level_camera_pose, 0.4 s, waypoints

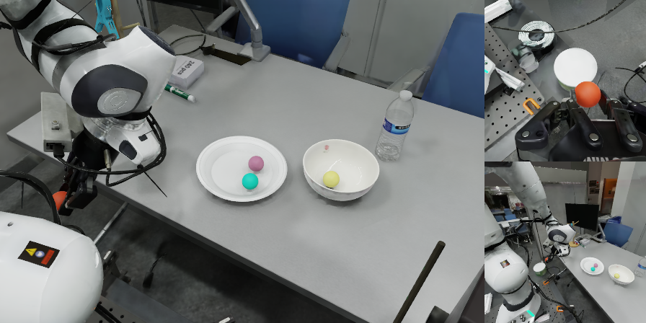R -318 592 506, -56 79 -23, -35 2 94, 40. Camera 730, 0 70 72, 100 0 0
R420648376444579477465502594040

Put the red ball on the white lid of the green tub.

R415647369440576475461499592040
